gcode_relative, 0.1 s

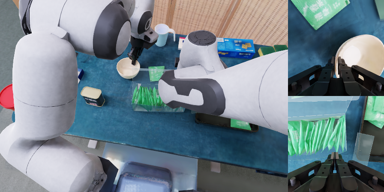R 371 -43 143, 0 -3 -100, 22 -97 3, 1. L 562 233 45, -30 9 -95, -92 23 31, 6. Camera -4 -3 810, 45 15 -88, 31 -95 0

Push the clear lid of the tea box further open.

T1 G91 G1 X0.0 Y0.0 Z0.0 A0.0 B0.0 C0.0 S0.0
T2 G91 G1 X0.0 Y0.0 Z0.0 A0.0 B0.0 C0.0 S0.0
